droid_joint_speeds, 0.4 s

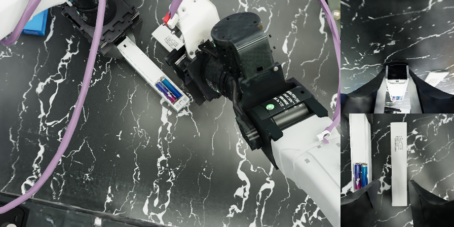R joints 39 101 59 -5 -12 -12, 324 -10 61, 39 58 -71, 83 -55 1, 46. L joints -21 123 89 -59 7 -77, 338 115 15, -7 -11 -99, 84 -55 0, 28. Camera 143 -9 767, 13 3 -99, 22 -98 0

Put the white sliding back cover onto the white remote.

[-0.07, 0.00, -0.01, 0.00, -0.05, -0.05, 0.50, 0.00, 0.00, 0.00, 0.00, 0.00, 0.00, 0.80]
